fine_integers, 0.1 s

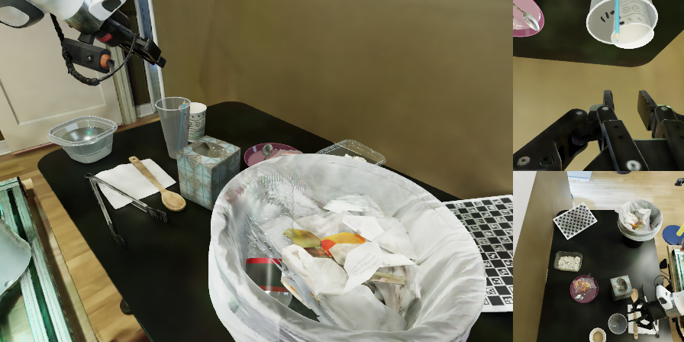R 435 253 300, 74 20 -64, -26 97 0, 26. Camera 126 -487 498, 55 62 -56, 76 -64 5
43457,25308,29979,-2919,22503,1413,2591

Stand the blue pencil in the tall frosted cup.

done
